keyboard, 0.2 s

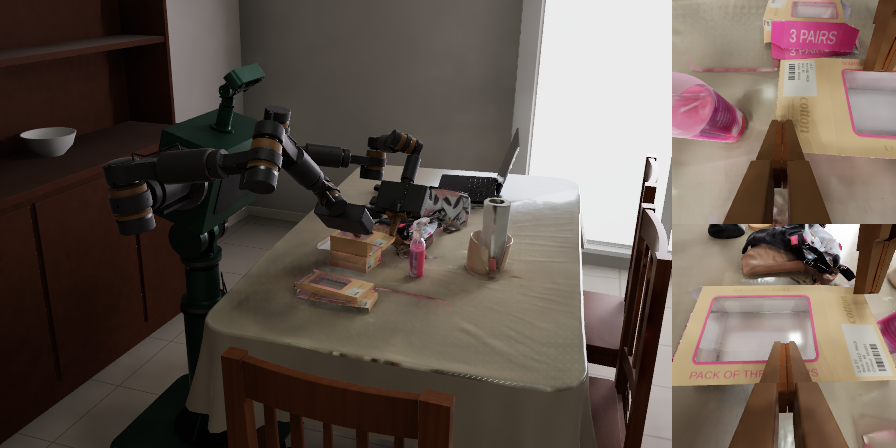R 60 710 1863, 35 70 62, 87 0 -49, 0. L 162 713 1889, -29 71 -64, -91 0 41, 0. Camera 819, 0 34 94, 100 0 0

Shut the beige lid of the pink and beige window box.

L> a1 f7 s2
